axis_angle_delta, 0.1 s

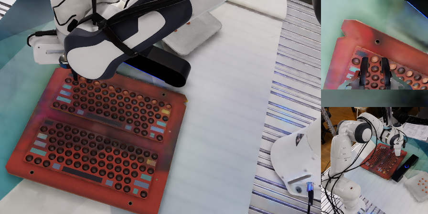R 609 9 38, 0 0 -100, -88 -48 0, 24. Camera 385 415 733, 1 -50 -87, -93 -31 18

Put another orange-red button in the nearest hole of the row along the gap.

position: -0.2 -0.4 2.6; rotation: -0.05 -0.03 1.00 0.4; gripper: 2.3
